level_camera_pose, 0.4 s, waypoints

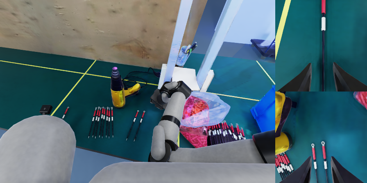R 101 580 486, -32 85 42, 80 48 -37, 29. L -433 659 381, 0 82 57, 100 -1 1, 33. Base. Camera 690, 1 71 70, 100 -2 0
R525645372468585542580548463029 L392665345500582557600499501033 B500500500

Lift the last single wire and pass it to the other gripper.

R525645372469585542580548463030 L392665346500582557600499501034
